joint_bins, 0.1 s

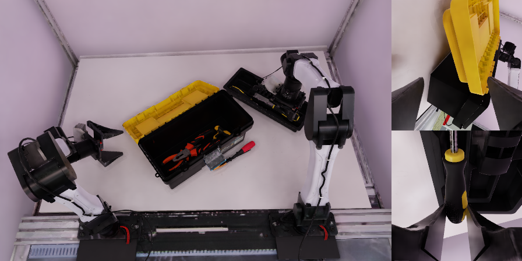R joints 1 121 97 -67 0 -51, 380 -328 64, -1 -1 -100, 79 -62 0, 29. L joints 33 93 35 -16 62 -31, 277 297 74, 60 -67 -43, 44 -17 88, 88. Camera -199 -9 956, 51 3 -86, -1 -100 -4

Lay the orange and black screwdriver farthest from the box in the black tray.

128 128 128 128 128 128 0 128 128 128 128 128 128 254
